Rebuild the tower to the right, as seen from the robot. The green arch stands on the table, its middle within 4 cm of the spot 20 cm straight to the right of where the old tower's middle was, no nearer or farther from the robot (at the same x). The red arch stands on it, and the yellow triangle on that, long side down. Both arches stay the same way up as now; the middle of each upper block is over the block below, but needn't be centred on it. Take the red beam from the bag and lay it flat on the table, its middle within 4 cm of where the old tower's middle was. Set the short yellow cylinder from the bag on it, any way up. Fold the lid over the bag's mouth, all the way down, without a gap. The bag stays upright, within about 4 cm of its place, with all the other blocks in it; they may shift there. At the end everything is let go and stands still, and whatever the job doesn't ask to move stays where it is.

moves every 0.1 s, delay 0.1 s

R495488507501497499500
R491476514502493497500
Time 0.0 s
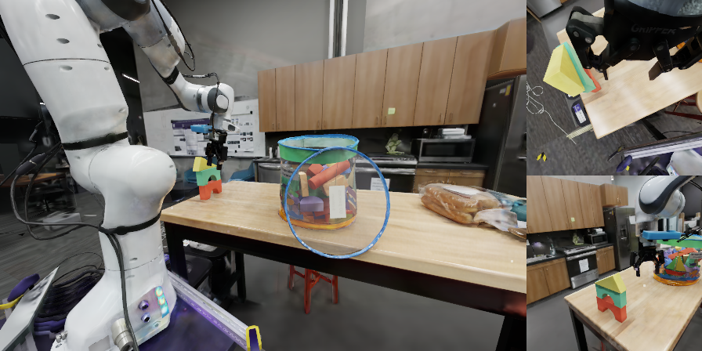C512 R443537457478597494435490575088e422436351

R483455528503487495500
R477439537503482493500
R469439549504477491500
R465446558504474489500
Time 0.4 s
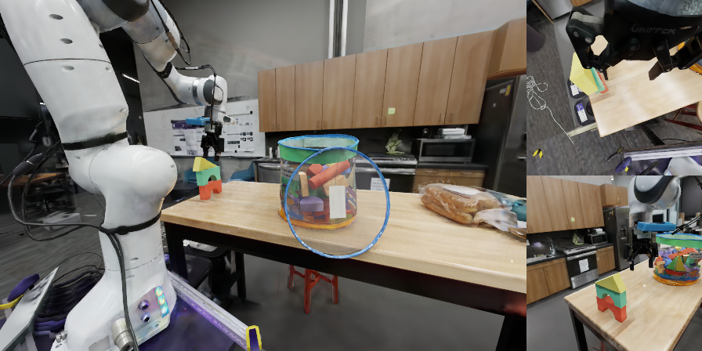C512 R436523466485599497425491565088e422436353

R465468562504473489500
R467486562502474490500
R474500554501478493500
R481505547501482495500
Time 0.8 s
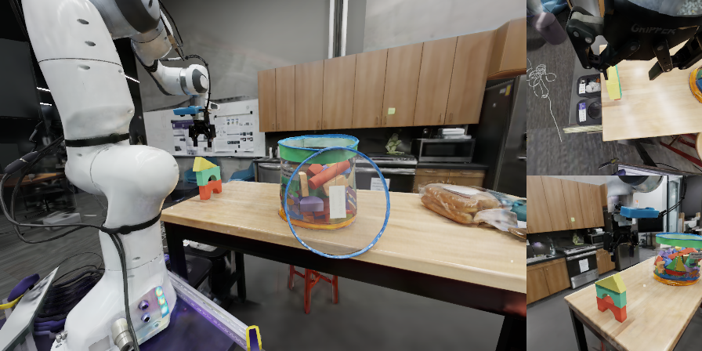C512 R424516481497600499410498544088e423437360

R489507536501488497500
R495507527501493498500
R498503518501496499500
R500499513
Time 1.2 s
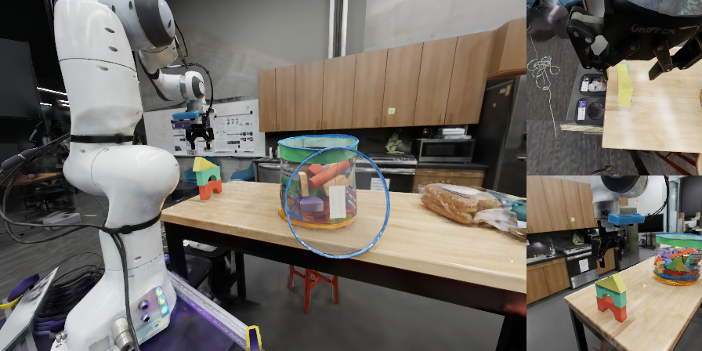C512 R421519488499600499407499536088e425438368

R500496510
R500495508
R500495507
R500496507
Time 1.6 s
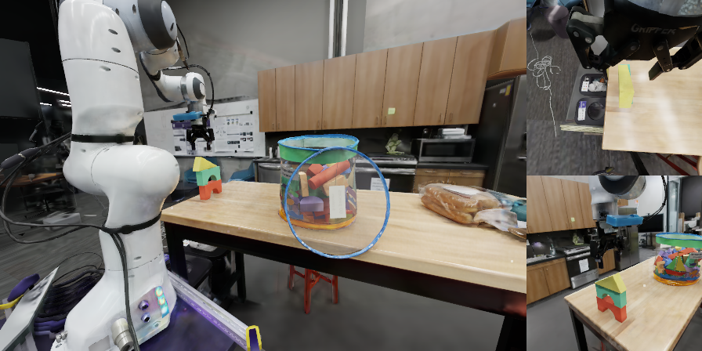C512 R421519489499600499407499536088e425438369

R500497506
R500498505
R500500503
hold
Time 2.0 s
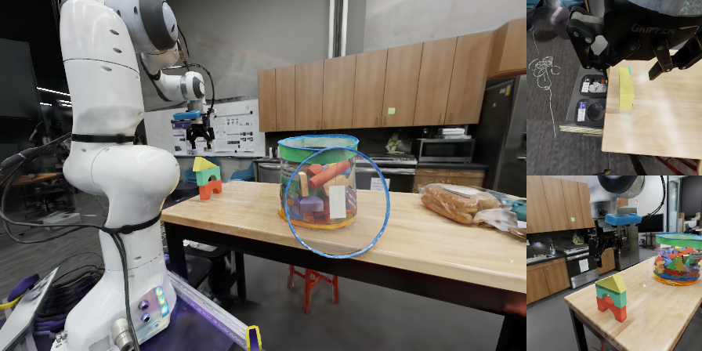C512 R421518490500600500406500534088e425439370

hold
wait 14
R501510498
R501521498
R501534497
